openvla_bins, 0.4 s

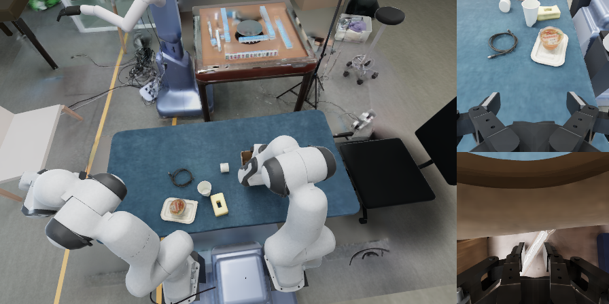R 155 93 1338, -4 29 96, 100 6 2, 26. L -568 197 1103, 72 27 64, 13 85 -51, 85. Camera 1233, -3 -50 -86

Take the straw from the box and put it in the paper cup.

126 128 128 127 125 125 77 128 128 128 128 128 128 255
